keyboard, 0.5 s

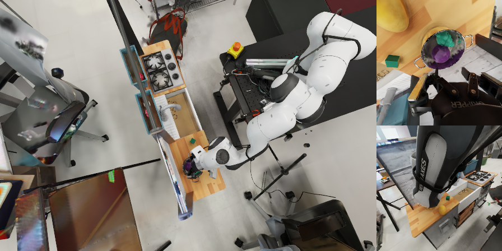R -1 1151 -22, -46 87 -16, -15 -25 -96, 74. Camera 1244, 0 98 20, 100 0 0

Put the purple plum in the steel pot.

> d27 r39 w5 x1
